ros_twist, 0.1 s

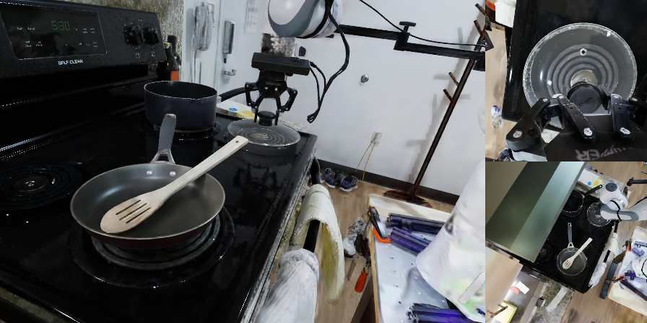R 467 -225 64, 0 0 -100, 96 28 0, 53. Camera 300 523 300, 25 -86 -44, -94 -33 12

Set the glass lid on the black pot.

twist: {linear: {x: 0.004, y: 0.003, z: 0.000}, angular: {x: 0.00, y: 0.00, z: 0.00}}
gripper: {position: 0.013}
